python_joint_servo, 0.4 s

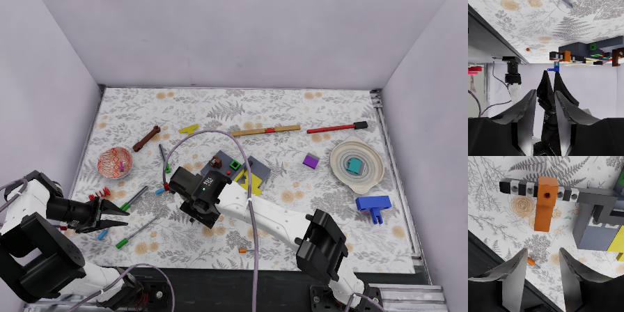R joints 61 124 111 -64 1 1, 213 81 103, 13 18 -98, 87 -49 2, 36. L joints 41 96 62 -85 29 -42, 187 332 131, 1 -64 -77, 100 2 0, 23. Camera -5 10 909, 46 2 -89, 2 -100 0
right.servo_j([1.071, 2.164, 1.931, -1.121, 0.018, 0.012])
right.gripper.move(0.036)
left.servo_j([0.715, 1.677, 1.085, -1.481, 0.502, -0.740])
left.gripper.move(0.023)

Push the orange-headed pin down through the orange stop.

right.servo_j([1.136, 2.091, 1.792, -1.153, 0.007, -0.159])
right.gripper.move(0.035)
